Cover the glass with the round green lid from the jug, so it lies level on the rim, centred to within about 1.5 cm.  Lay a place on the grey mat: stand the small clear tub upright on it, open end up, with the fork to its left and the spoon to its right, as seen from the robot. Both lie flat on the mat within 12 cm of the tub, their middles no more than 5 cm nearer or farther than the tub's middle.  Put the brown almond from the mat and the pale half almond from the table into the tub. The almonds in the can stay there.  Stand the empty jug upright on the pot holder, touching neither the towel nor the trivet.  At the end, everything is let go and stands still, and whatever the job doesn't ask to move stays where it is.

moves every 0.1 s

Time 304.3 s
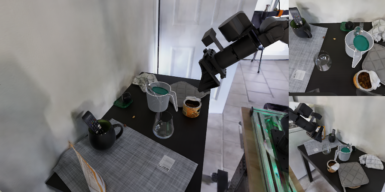C535 R553579377434569530541500591074

R489504510502502496461
R479507520504505492461
R470512529506507488474
R479516522505506488500
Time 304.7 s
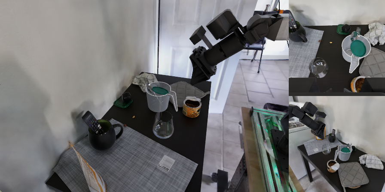C535 R545579382438571534545496589030

R483518523506506487511
R483516525507507486500
R476516530508507484500
R484517522506506486500
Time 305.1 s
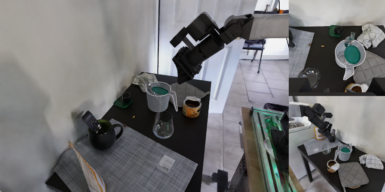C535 R536581390447573543550486586034

R488521521505506484500
R489521523506507482500
R480520529507507481500
R488521521505505483500
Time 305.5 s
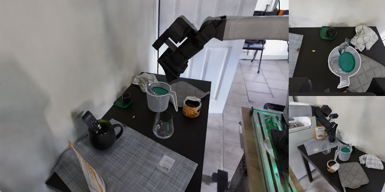C535 R526583399457574551554476581034

R492526519504505482500
R493527520504505482500
R486526524505505483500
R491526519504504484500
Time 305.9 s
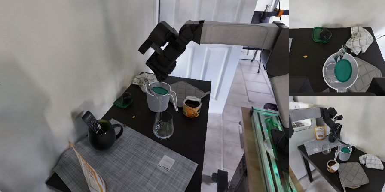C535 R519587406466575557555467577034

R499529515502503485500
R504528512501502487500
R502526512501502489500
R501525510500501490500
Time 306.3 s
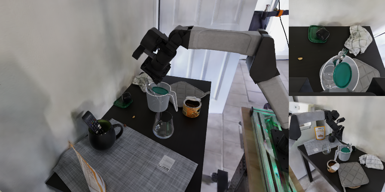C535 R516591409471576559555463575034

R501525510500501491500
R504524509500501491500
R505522509500501491500
R504521509500501492500
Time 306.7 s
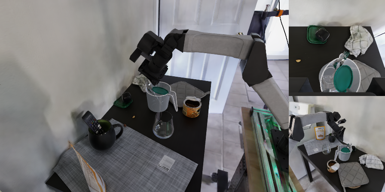C535 R514594411472576559554462575034

R503521509499501492500
R504522509499501492500
R506521507499501492500
R509520504499500491500
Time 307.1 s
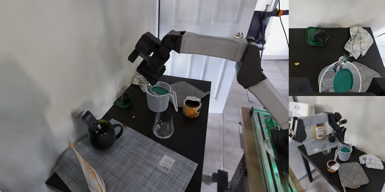C535 R512595413473575560555461574034

R509518502499500491500
R508518502499500492500
R508518502499500492500
R508518502499500492500
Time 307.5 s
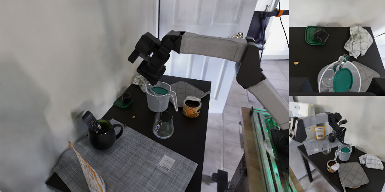C535 R513595413474576560554460574034

R508517502499500493500
R506513501499501495500
R504506501
R503502501
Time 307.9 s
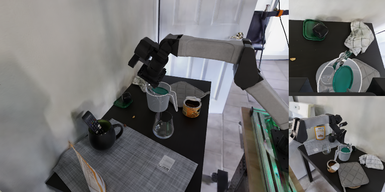C535 R514599413478578559552458574034

hold
hold
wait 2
R499509504
R499517508500500500500
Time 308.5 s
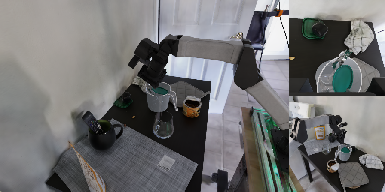C535 R515601414480578559552458574034

R498516508
R495511510
R491507510502499504500
R491508509502499504500
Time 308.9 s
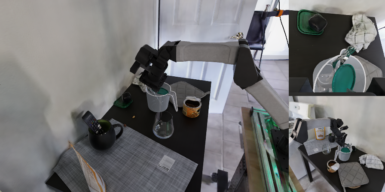C535 R517607416482579559551457574034

R492507508501499504500
R493507508501499503500
R494506507501499503500
R493504505501498503500
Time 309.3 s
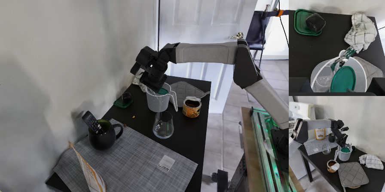C535 R517609418482579559552456574034

R494506504501498503500
R494505505501498503500
R494503505501499504500
R493497505501499505500
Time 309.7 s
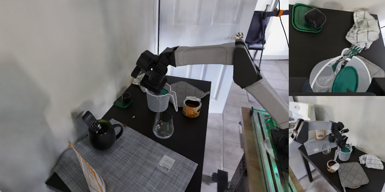C535 R518613419484579559551456574034

R492494504501499505500
R492493502501498505500
R492493501501498504500
R492493501501498504500
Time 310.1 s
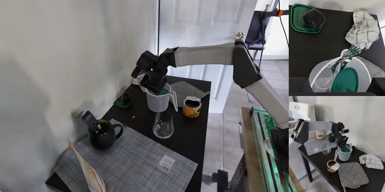C535 R517613419483579559551456574034

R493492500500498504500
R494492500500499504500
R496493499
R498493500
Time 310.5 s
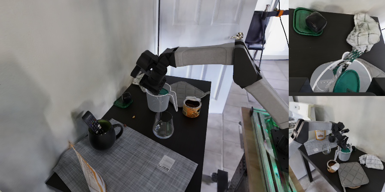C535 R516613419481578559551457574034

R499493500
R500493500
R500493500
R501493500
R501494500
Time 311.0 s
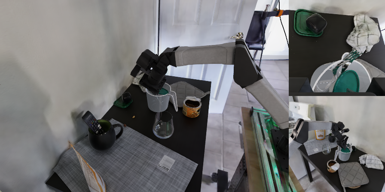C535 R516612419480578559552458574034

R501496500
hold
R501503500
R501504500
R501504500
R501504500
R501504500
R501504500
R501503500
R501503500
R501503500
R501504499500500499495
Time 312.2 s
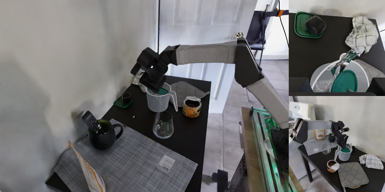C535 R516610419479578559552458574033

R500504499500500499495
R500504499500500499492
R499503499
R499503499
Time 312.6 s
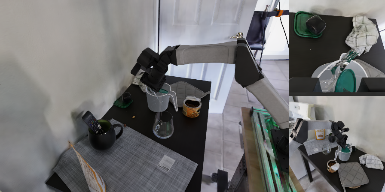C535 R516611419479578559552458574022

R499503499
R499503499
R499503499
R499503499
R499503499
R500503499
R500503500
R501503500
R500503500
R500503500
R500503500
R500503500
R500502500
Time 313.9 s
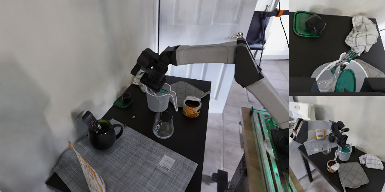C535 R516611419480578559552457574024

hold
hold
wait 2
R500498500503500498495
R500497499505500496495
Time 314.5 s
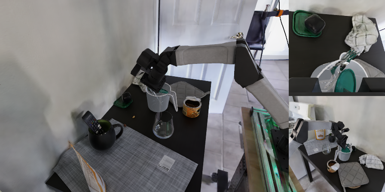C535 R516611420481577560552456573019

R499494499509499493490
R498493498512498491491
R499489498514498489492
R498490496515497489495
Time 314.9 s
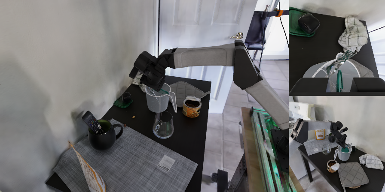C535 R517609420487570570548443566006

R497487495516497488495
R498482496518497487500
R498472498518498488500
R499462500518499489500
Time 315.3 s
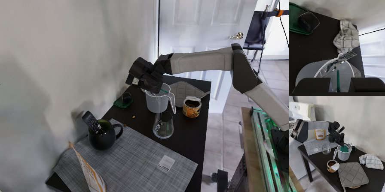C535 R515606418492560580539428558004

R499453502517499490500
R502448500517499489505
R504452486518496488500
R505460472519493486500
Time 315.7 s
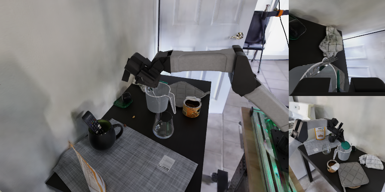C535 R514595416496547588531416546004

R505472459517489489500
R500469455516487496500
R497464457515487504500
R495461474512491509500
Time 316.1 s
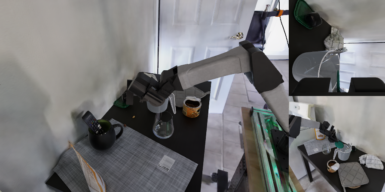C535 R516596401488537592511408538004

R496465474511492509500
R496470469511490507500
R500475462512489504500
R498476469509491504500
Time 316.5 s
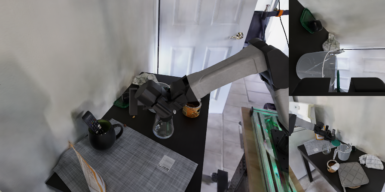C535 R516595391478528593507405531004

R496477467509490506500
R498478468510489506500
R503481465511488505500
R502488463512487505500
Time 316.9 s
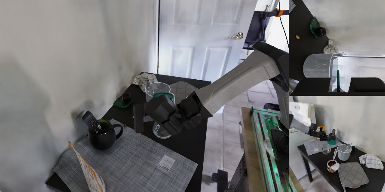C535 R517598380467521592501403523004

R499492461511486506500
R500493465511487506500
R499486478508491507500
R498489484506493507500
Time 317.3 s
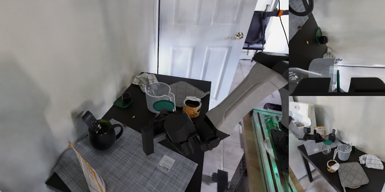C535 R518601369454512588499401513004

R499496487506494506500
R501504487506494503500
R502508487505494501500
R501505488504494501500
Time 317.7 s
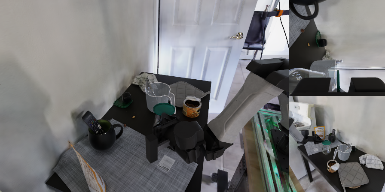C535 R518604366450507586500400508004

R499499490503495502500
R498498492503495502500
R498500492503495501500
R499502491503495500500
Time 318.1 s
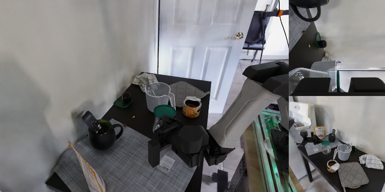C535 R519605364448505585501400506004

R499503491503495500500
R498500492502495500500
R498497495502496501500
R497495496501497501500
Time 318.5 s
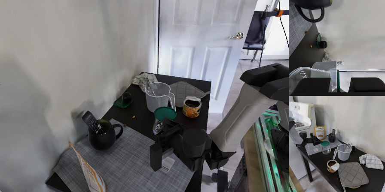C535 R519607363447503585501400504004

R497495497501497501500
R497497497
R497497497
R498498497
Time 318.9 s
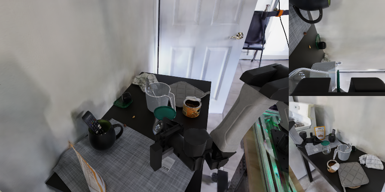C535 R519606363446503584501400504004

R499499498
hold
hold
hold
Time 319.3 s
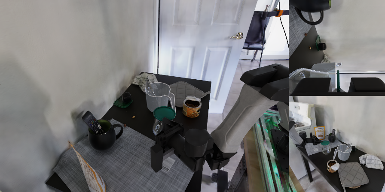C535 R519606362444503583501400504004

hold
R500503501498500500500
R500507502497501500500
R500509502497501500500
R500511502497501500500
